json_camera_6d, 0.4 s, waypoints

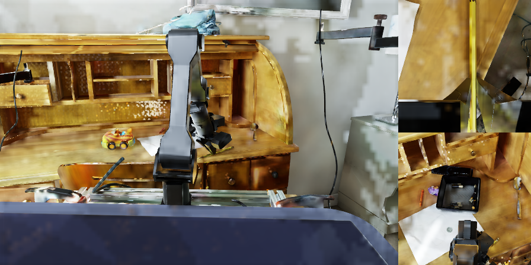R 48 68 1006, 30 80 52, 65 23 -73, 5. Camera 378, 0 -95 -30
{"arm": {"position": [0.048, 0.068, 1.006], "rotation": [0.697, -0.555, 0.453, 0.651, 0.226, -0.725], "gripper": 0.005}}

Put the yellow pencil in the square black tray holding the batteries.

{"arm": {"position": [0.048, 0.059, 1.003], "rotation": [0.697, -0.556, 0.453, 0.651, 0.226, -0.725], "gripper": 0.000}}
